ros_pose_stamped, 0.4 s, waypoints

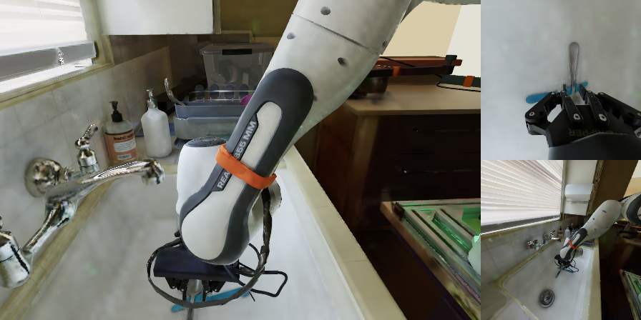R 609 -40 31, 12 8 -99, 99 -4 11, 31. Camera 531 344 539, -4 -90 -44, -100 4 0
pose: {position: {x: 0.6094, y: -0.0403, z: 0.0311}, orientation: {x: 0.718, y: 0.693, z: 0.071, w: 0.010}}
gripper: {position: 0.0310}

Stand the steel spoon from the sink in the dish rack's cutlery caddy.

pose: {position: {x: 0.6163, y: -0.0411, z: 0.0170}, orientation: {x: 0.711, y: 0.699, z: 0.080, w: 0.017}}
gripper: {position: 0.0307}
